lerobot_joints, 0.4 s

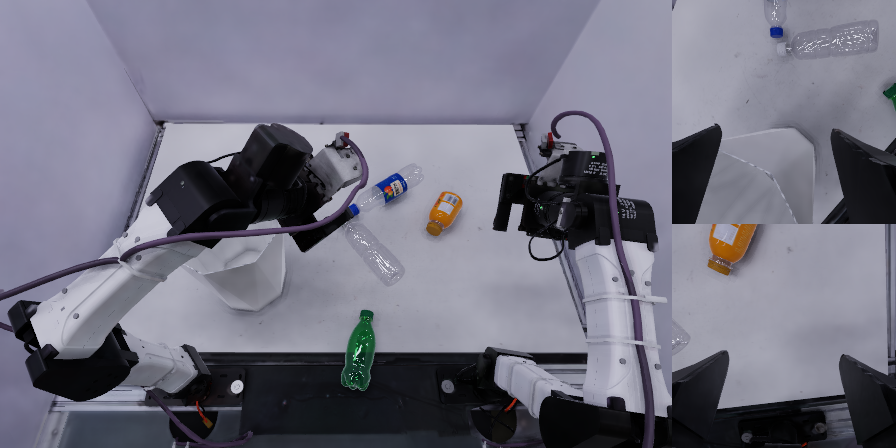R joints -9 64 76 -64 0 0, 252 -344 251, 62 -10 -78, -16 -99 0, 93. L joints -52 82 103 -64 -8 16, 243 54 331, 56 -47 -68, -80 -52 -29, 93. Camera -110 10 854, 51 0 -86, 0 -100 0
{"right_j1.pos": -9.0, "right_j2.pos": 64.3, "right_j3.pos": 76.3, "right_j4.pos": -63.8, "right_j5.pos": 0.4, "right_j6.pos": 0.0, "right_grip.pos": 100, "left_j1.pos": -52.0, "left_j2.pos": 82.3, "left_j3.pos": 102.7, "left_j4.pos": -63.6, "left_j5.pos": -8.0, "left_j6.pos": 15.9, "left_grip.pos": 100}

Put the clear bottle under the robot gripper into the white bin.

{"right_j1.pos": -8.7, "right_j2.pos": 64.3, "right_j3.pos": 76.0, "right_j4.pos": -63.3, "right_j5.pos": 0.6, "right_j6.pos": 0.4, "right_grip.pos": 100, "left_j1.pos": -61.0, "left_j2.pos": 91.1, "left_j3.pos": 106.1, "left_j4.pos": -67.6, "left_j5.pos": -13.0, "left_j6.pos": 27.4, "left_grip.pos": 100}
